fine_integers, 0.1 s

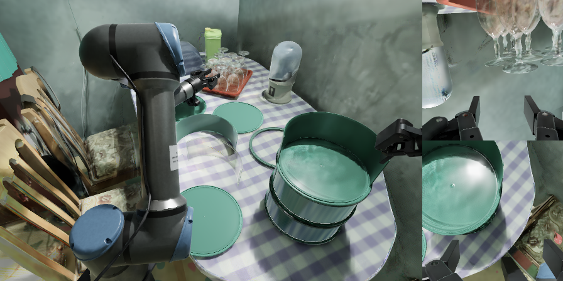R 272 -198 395, 38 0 -93, 0 -100 0, 87. L 839 439 164, 95 -29 5, 29 95 10, 50. Camera -114 -7 703, 66 32 -68, 44 -90 0
27221,-19836,39524,-30804,-10,-6034,8699,83919,43938,16396,3055,14957,-1538,4985

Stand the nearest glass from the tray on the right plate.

27218,-19817,39526,-30817,-16,-6011,8733,85523,45978,12835,1493,16193,-1349,4984
